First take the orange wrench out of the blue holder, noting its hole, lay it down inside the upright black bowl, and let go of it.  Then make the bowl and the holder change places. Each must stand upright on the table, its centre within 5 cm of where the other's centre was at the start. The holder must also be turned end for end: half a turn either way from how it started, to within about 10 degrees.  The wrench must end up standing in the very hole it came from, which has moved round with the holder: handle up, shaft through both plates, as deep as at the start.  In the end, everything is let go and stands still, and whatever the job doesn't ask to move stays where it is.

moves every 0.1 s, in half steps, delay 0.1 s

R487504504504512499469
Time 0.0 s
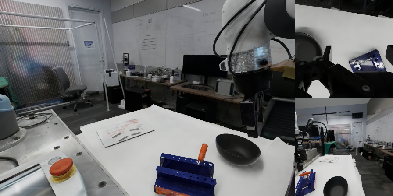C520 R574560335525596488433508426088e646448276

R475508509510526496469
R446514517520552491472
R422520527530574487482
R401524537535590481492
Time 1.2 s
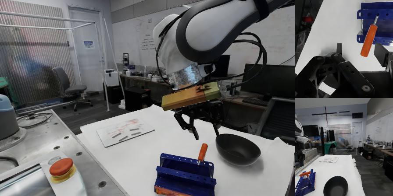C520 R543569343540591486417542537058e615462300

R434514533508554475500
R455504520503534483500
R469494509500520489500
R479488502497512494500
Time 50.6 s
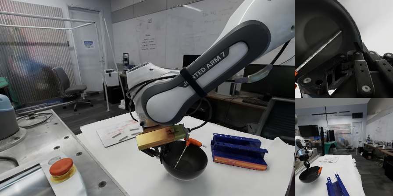C520 R511602351522598503403522487006e592481303

R498550462497508503495
R500546486497506503495
R494532494497506503495
R492520497497506503495
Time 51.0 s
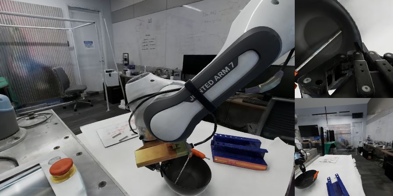C520 R511608345521598503403522489006e591481301

R489512497497506500495
R489510497497506500495
R487508496497506500495
R487508496
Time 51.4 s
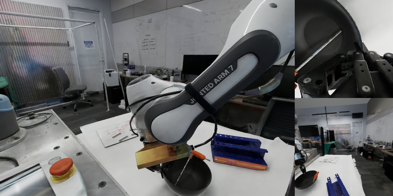C520 R512609345521598503403522489006e591481301

R489508497
R489506497
R490504499
R494502500
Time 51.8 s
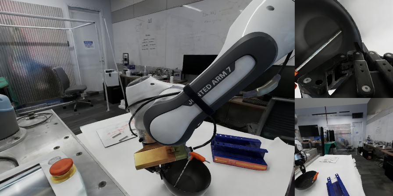C520 R511610344521598502403521491006e591482301

hold
hold
hold
hold
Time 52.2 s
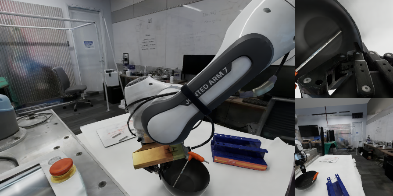C520 R510610344521598501403521491006e590483302

hold
R501496499500498500531
R501492499500498500531
R499488499500498500529
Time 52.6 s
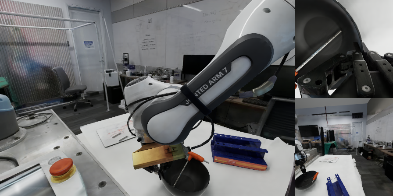C520 R510610344521598501403521491012e590483302

R500486500500500500520
R496462499500500500510
R493440499
R513412507500486506510
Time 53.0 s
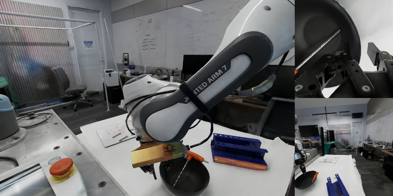C520 R509608344521598501403521491036e591482302

R535392518499470513510
R586404535497446523510
R632424546496430530500
R669448552495418537500
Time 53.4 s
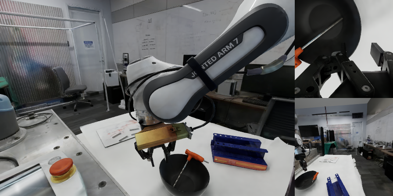C520 R510597349514599503404515477046e597476302

R684462544492416537500
R647474519494436528500
R633474511496440527500
R617474507496440527500
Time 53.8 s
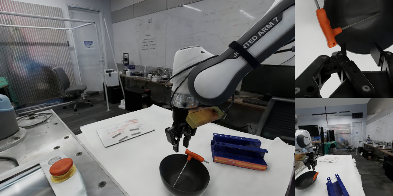C520 R528592359499600500415499447046e613464304

R599478502496446524500
R588480508499456518500
R561484501501470513500
R537488491504482507500
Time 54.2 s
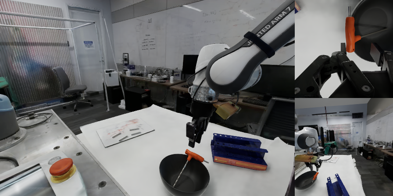C520 R543590362488599492433487427046e623459303

R523492486506488506500
R517494486506492503500
R517494489506494503500
R518494493506496503500
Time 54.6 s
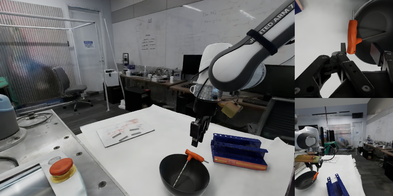C520 R544589362487599492437485424046e625458302

R518494493
R517496494
R513498496
R507500499
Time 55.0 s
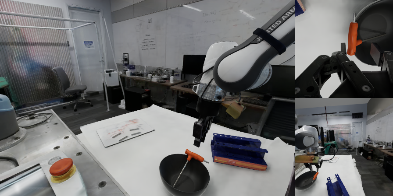C520 R546588361486599494438486423046e627457300

hold
R497504503
R494504503
R494504503
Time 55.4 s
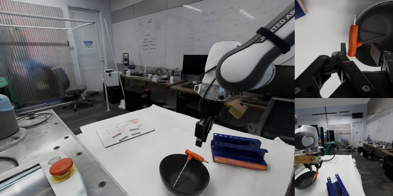C520 R547588361486599494438487423046e627456300

R494504503
R494504503
R494504503
R494504503
R494504503
R493524501500502500500
R489544500
R484570496500506503500
R482590493500506503500
R484580490500506500500
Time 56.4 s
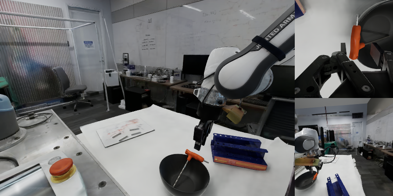C520 R546594361485599494437486423046e625458302

R487568487
R486552489500506500500
R487530493
R490514496
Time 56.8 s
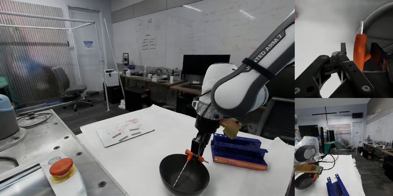C520 R545605360485599494436486424046e620462307

R492504497
R492498497
R492496497
R494496497
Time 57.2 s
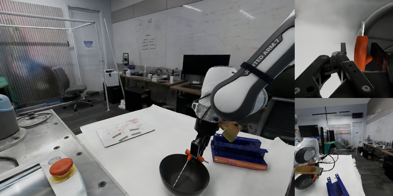C520 R544606360485599495435486425046e619463308

R496498499500500500460
R499498499500500500460
R501500499500500500460
R503500500500500500466
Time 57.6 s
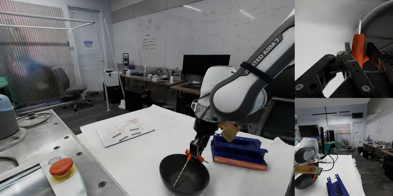C520 R543606360484599495435486425029e619463308

R503500500500500500477
R503500500500500500479
R503500500500500500479
R503500500500500500479
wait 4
R503482500
R503464500
R503434500
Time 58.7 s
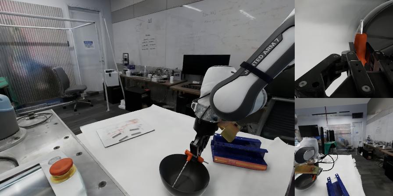C520 R543606360484599495435486425021e619463307

R504408499
R506408494
R508416494
R510444493
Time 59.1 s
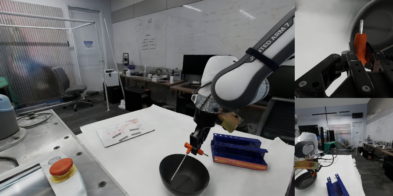C520 R543596361483599496435486425021e622460304

R510468493
R510484493
R511492491
R510494493
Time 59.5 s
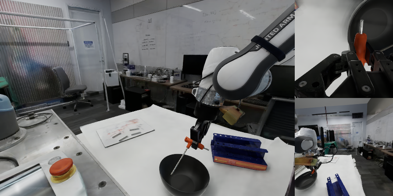C520 R542592361483599496435486425021e625458301

R510494493
R508492494
R506492497
R504492499
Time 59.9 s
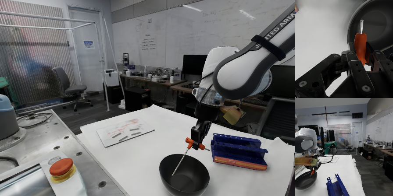C520 R543592360484599495435486425021e625458301

R501496499
hold
hold
hold
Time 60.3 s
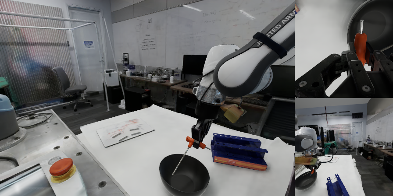C520 R543590360484599495435486425021e625457300

hold
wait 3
R510484504507502493490
R521468507513504487490
R545432514524510473490
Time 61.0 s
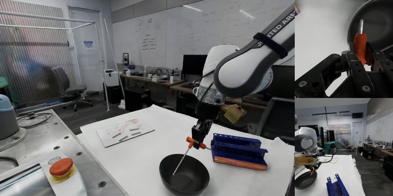C520 R544591360485599495434486426021e625457300

R568400517532514462490
R591384525542520449490
R603378532549522442490
R609394543552524436490
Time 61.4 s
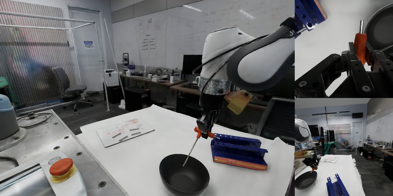C520 R554579363506599511429512431021e630453293

R606412552553526432490
R601432560552526430490
R592448563551526429490
R571468559542522438490
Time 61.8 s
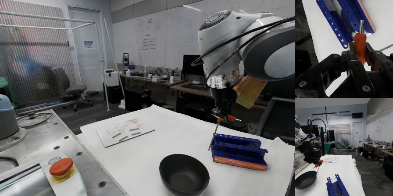C520 R573564368542585532433553449021e633451288

R551484554537518446490
R520512542522510463490
R499530530514506477490
R485528521507502487490
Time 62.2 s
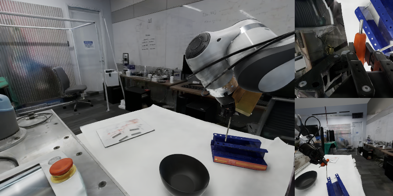C520 R584561373564566539444575465021e628454292

R482516518504500493490
R480506517503498494490
R482500516
R480500514
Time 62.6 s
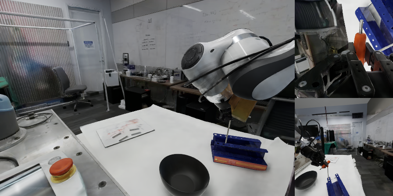C520 R585564374567563539446577467021e625455294

R482502513
R483504511
R489506509
R496504507
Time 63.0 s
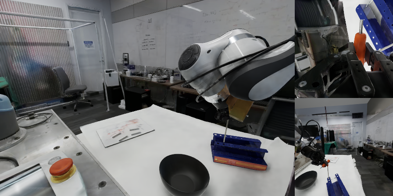C520 R583564375567562541447578467021e623456295

R500502506
hold
R503496500
R501496499
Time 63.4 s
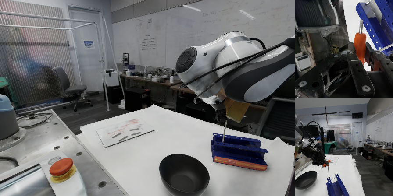C520 R582565376568561541448579468021e622457296

R501496496
R501498496
R503498497
R503498497
R503498497
R503498497
R506502497
R508506497497498500490
R508510497
R508514497
R507514496
R506512497
R503512497
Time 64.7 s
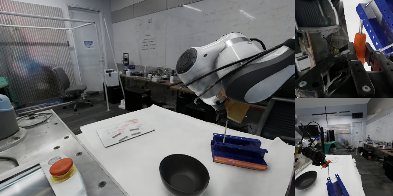C520 R583565375568561540448579467021e622457296

R501510499
R501510499
R500510500
R499508501
R500504503
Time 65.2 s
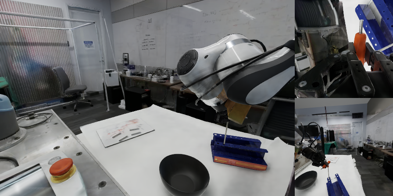C520 R583566375568561540448579467021e622457296

hold
hold
hold
hold
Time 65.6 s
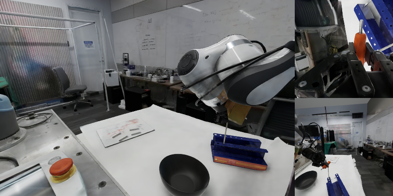C520 R583566375567562540448579466021e622457296

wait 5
R499502499
R500506497
R500508497
R500510497
R499510499
R499512499
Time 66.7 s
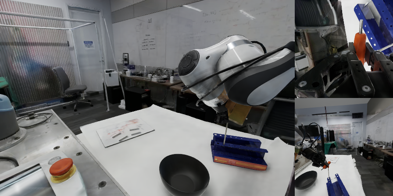C520 R583567375567562540448578466021e622457296

R497510500
R497510500
R497508500
R497508500
R497508500
R497508500
R497508500
R497506500
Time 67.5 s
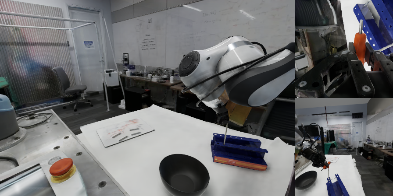C520 R583568375567562541448578465021e622457296

R497506500
R497502500
hold
R497498503
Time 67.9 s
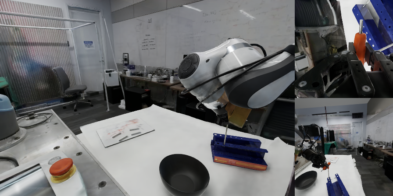C520 R583569375567562541448578466021e621457296

R497498503
R497498503
R497498503
R497498503
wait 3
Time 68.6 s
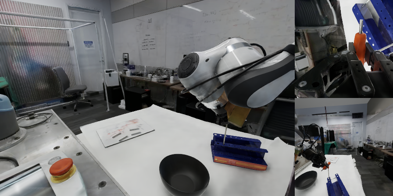C520 R583568375567562541448578466021e621457296

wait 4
R501506499
R501514499
R501522499
R501526499
R500530500
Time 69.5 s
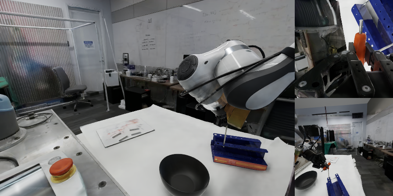C520 R583570375568562540448579466021e620458297

R497532500
R497532500
R497532500
R499524501
